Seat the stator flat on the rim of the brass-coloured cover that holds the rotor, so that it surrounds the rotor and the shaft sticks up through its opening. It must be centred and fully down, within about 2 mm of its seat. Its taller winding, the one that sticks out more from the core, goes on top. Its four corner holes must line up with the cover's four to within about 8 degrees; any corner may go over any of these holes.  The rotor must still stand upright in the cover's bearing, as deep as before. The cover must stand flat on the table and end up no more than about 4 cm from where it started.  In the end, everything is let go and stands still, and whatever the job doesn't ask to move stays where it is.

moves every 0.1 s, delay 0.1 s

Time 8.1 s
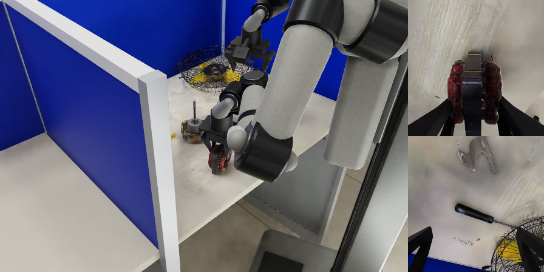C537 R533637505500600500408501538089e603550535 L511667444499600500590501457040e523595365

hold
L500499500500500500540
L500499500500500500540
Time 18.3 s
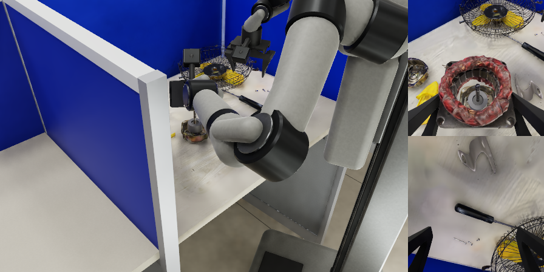C537 R533637505500600500408501538089e603550535 L493634473500551586600500501070e523582353

hold
L500502506
L501504511
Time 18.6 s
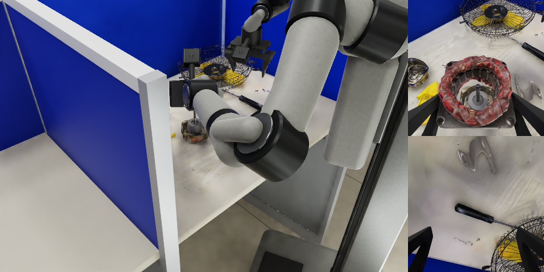C537 R533637505500600500408501538089e603550535 L493634474500550587600500501070e523583354

L502508513
L500510509
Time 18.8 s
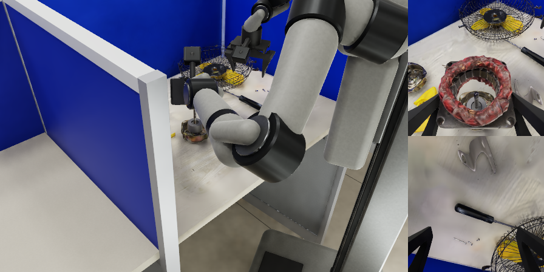C537 R533637505500600500408501538089e603550535 L494634477500549587600499501070e523585355

L499513506
L499516504
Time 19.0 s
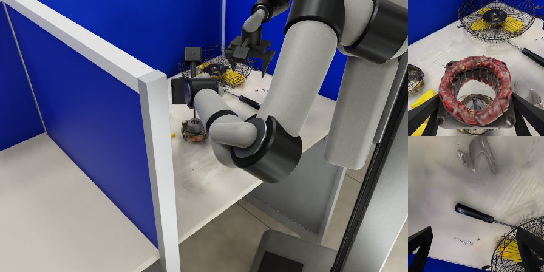C537 R533637505500600500408501538089e603550535 L494635478500549587600499501070e523587357

L501520503
L502518502
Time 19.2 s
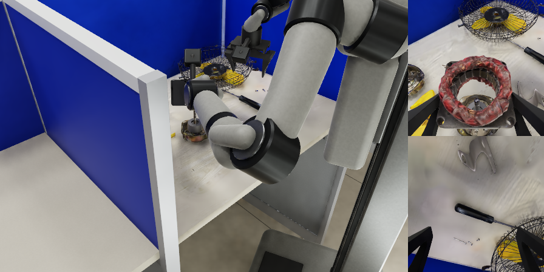C537 R533637505500600500408501538089e603550535 L493639479499550587600500501070e523589358

L502516501
L501515501
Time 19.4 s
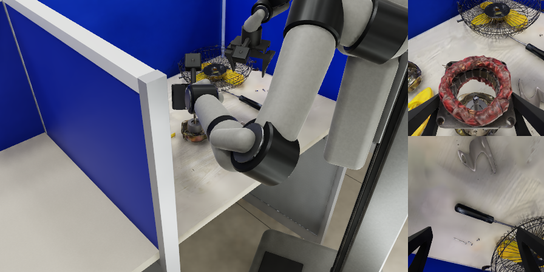C537 R533637505500600500408501538089e603550535 L493641479499550586600499501070e523591359

L502518500
L503517500
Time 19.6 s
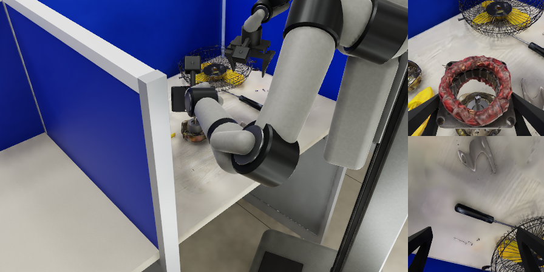C537 R533637505500600500408501538089e603550535 L493644480498550586600500502070e523592360

L504515500
L504513500
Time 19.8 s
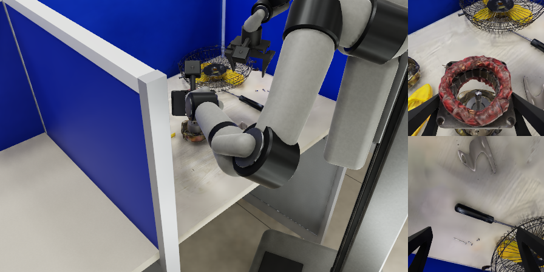C537 R533637505500600500408501538089e603550535 L493646480498550586600500502070e524593360

L503513500
L504513499
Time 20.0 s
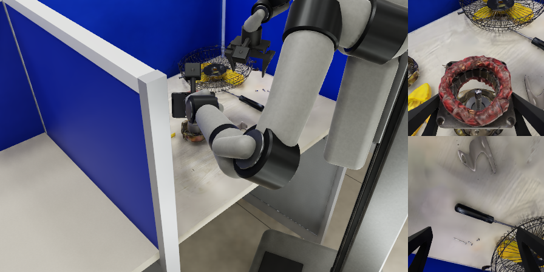C537 R533637505500600500408501538089e603550535 L493648480498550586600500502070e524595360

L504512500
L504511500
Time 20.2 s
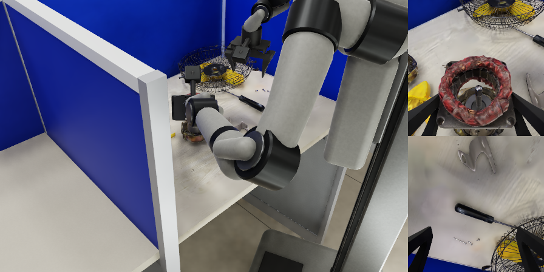C537 R533637505500600500408501538089e603550535 L493649480498550586600500502070e524595361

L504509499
L504508499
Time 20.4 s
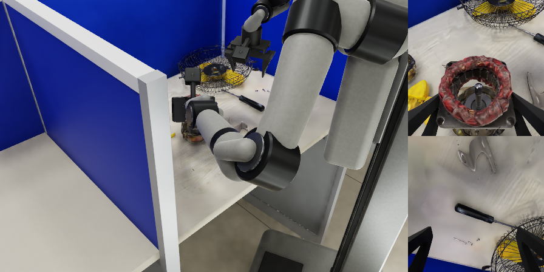C537 R533637505500600500408501538089e603550535 L493651480498550586600500502070e525596361

L504509500
L504510500
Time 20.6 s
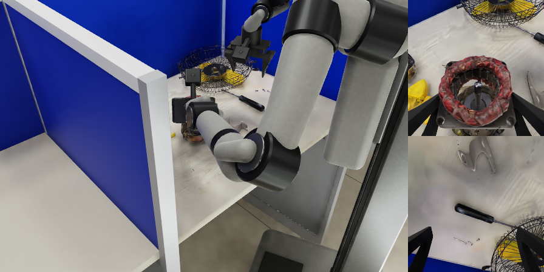C537 R533637505500600500408501538089e603550535 L493652480498550586600500502070e525597361

L504509499
L504508499
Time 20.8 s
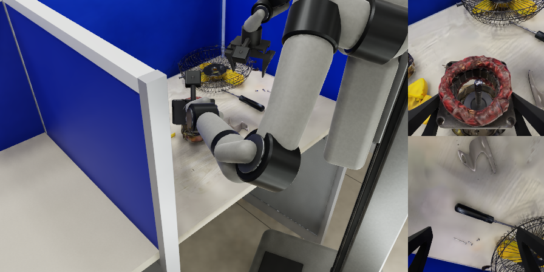C537 R533637505500600500408501538089e603550535 L493653480498550586600500502070e525597362

L503508499
L504509500
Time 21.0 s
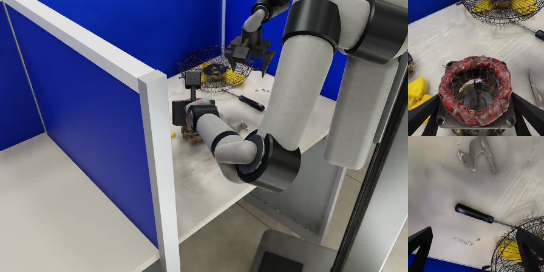C537 R533637505500600500408501538089e603550535 L493654480498550586600500502070e525597362

L504509500
L504508500
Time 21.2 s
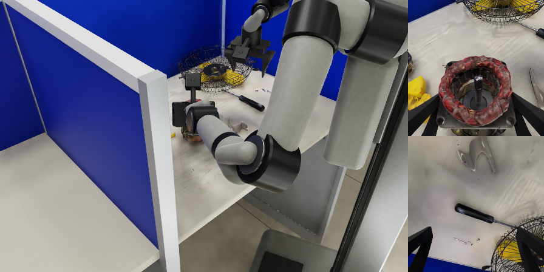C537 R533637505500600500408501538089e603550535 L493655480498550586600500502070e525598362

L504508499
L504508499
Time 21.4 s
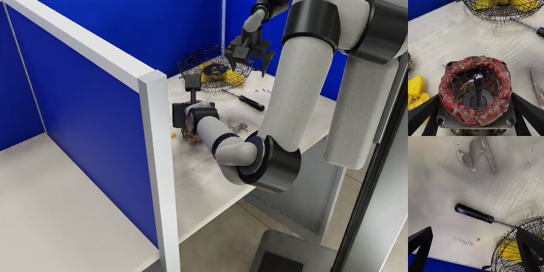C537 R533637505500600500408501538089e603550535 L493656480498550587600500502070e526599362

L504508499
L504506500
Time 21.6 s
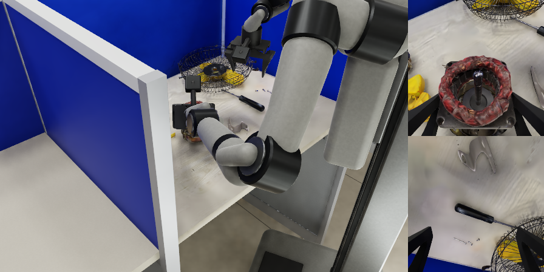C537 R533637505500600500408501538089e603550535 L493656480498550586600500502070e526599362

L504504500
L504503500
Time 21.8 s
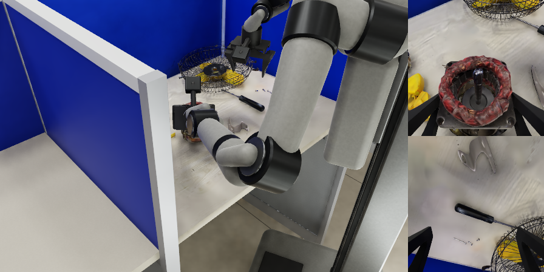C537 R533637505500600500408501538089e603550535 L493657480498550586600500502070e526599363

L504503499
L504503499
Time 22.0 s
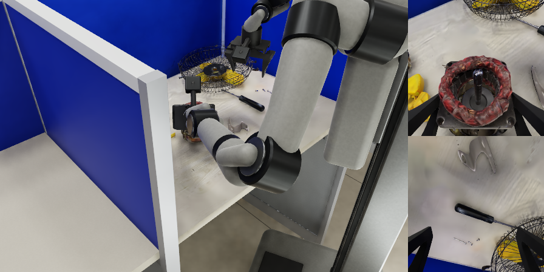C537 R533637505500600500408501538089e603550535 L493657480499550586600500502070e526599363

L503503499
L502502499
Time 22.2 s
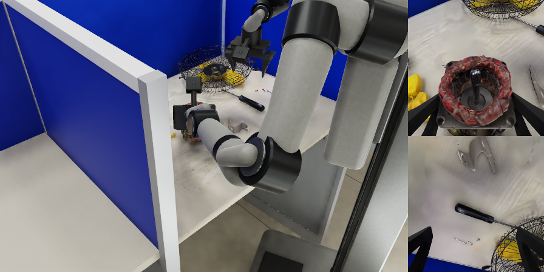C537 R533637505500600500408501538089e603550535 L494657480499550586600500501070e526599363

hold
hold
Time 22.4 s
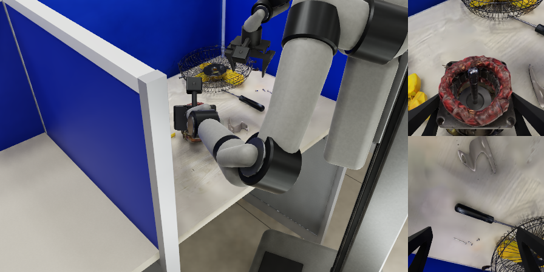C537 R533637505500600500408501538089e603550535 L494657480499550586600499501070e526599363

hold
L499502499
L498504498
L498505499
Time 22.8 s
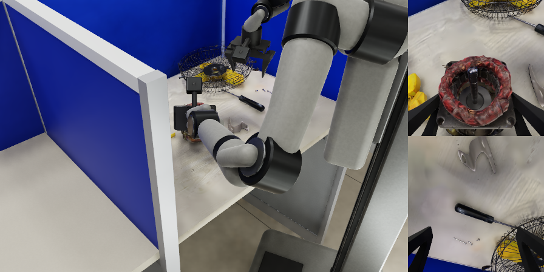C537 R533637505500600500408501538089e603550535 L494658479500551586600499501070e526599363

L498504500
L499503502
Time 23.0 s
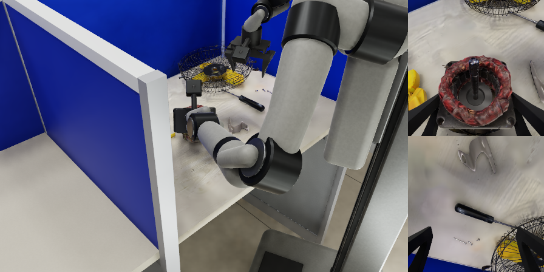C537 R533637505500600500408501538089e603550535 L494660479500551586600499501070e526600363

L499502502
L499501501
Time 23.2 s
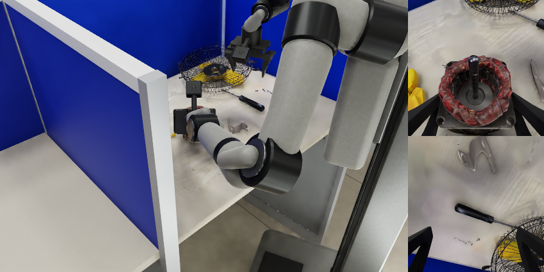C537 R533637505500600500408501538089e603550535 L494660479500551586600499501070e526600363

L498501501
L498502501
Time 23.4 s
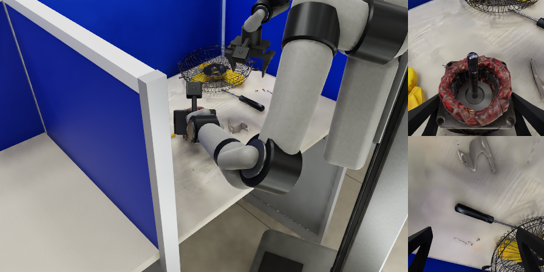C537 R533637505500600500408501538089e603550535 L494661479500551586600499501070e527600363

L498504501
L498503501
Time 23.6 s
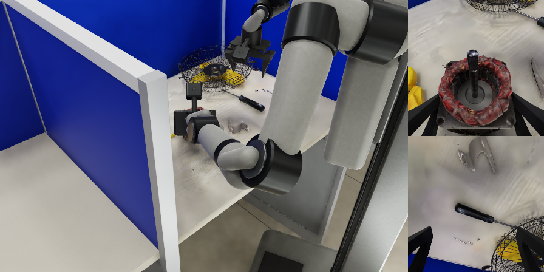C537 R533637505500600500408501538089e603550535 L494662479500551586600499501070e527601363

L498502501
L498502501
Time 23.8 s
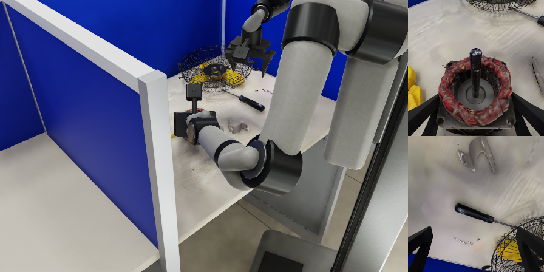C537 R533637505500600500408501538089e603550535 L494663479500551586600499501070e527601364

L498503501
L498503501
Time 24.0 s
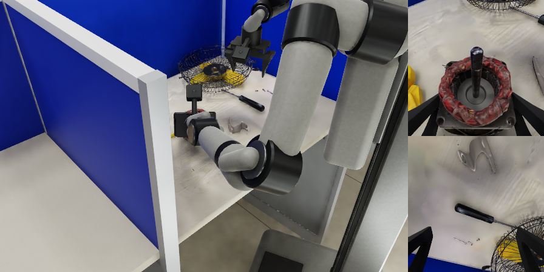C537 R533637505500600500408501538089e603550535 L494663479500551586600499501070e527602364

L498503501
L498501501
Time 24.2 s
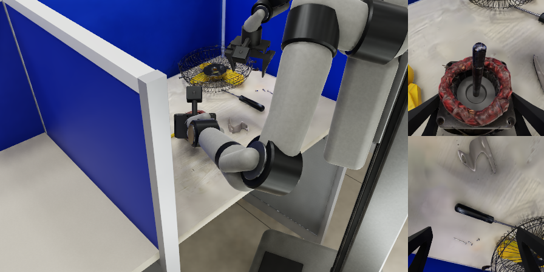C537 R533637505500600500408501538089e603550535 L494664479500551586600499501070e527602364

L498501501
L498502501
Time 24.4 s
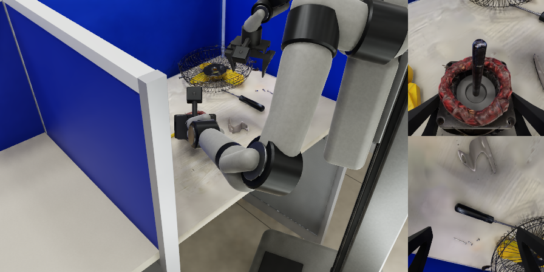C537 R533637505500600500408501538089e603550535 L494665479500551586600499501070e527602364

L498504501
L498504500
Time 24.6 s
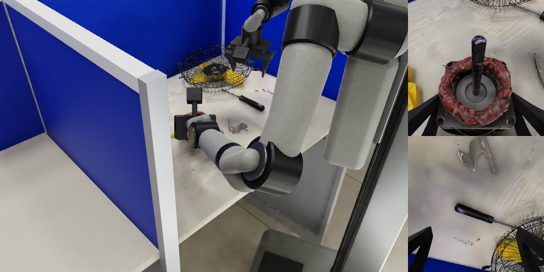C537 R533637505500600500408501538089e603550535 L494666479500551586600499501070e528603364

L498501501
L497501501
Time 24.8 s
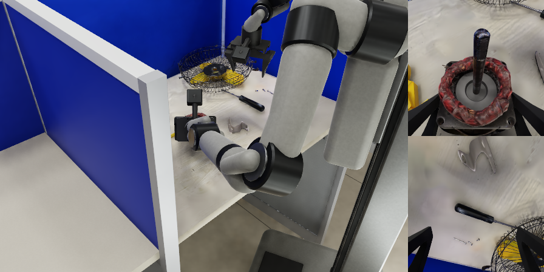C537 R533637505500600500408501538089e603550535 L494666479500551586600499501070e528603365

L497502501
L498503501
